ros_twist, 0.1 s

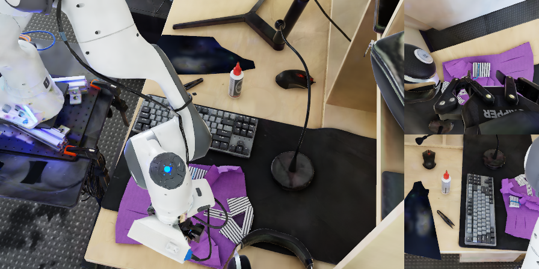R 494 -345 60, 1 0 -100, -95 31 -1, 72. Camera 608 -701 1120, -8 52 -85, 99 16 1

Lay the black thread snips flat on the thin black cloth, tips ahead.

twist: {linear: {x: -0.023, y: 0.153, z: 0.161}, angular: {x: 0.01, y: 0.03, z: -0.17}}
gripper: {position: 0.071}
